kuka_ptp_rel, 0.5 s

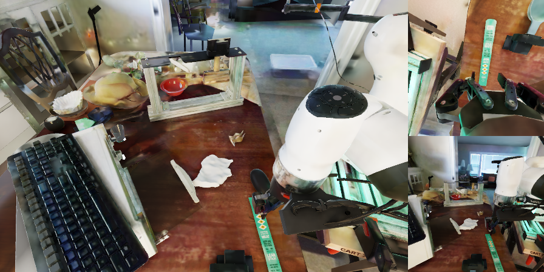R joints 86 11 -30 -159 23 167 99, 231 285 115, -1 -1 -100, 91 41 -1, 61. Camera 335 553 610, 21 -68 -70, -95 -30 0

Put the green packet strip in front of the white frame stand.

PTP_REL {A1 0.04, A2 -0.17, A3 0.04, A4 -0.04, A5 0.07, A6 0.04, A7 0.36}
GRIP(61.8)
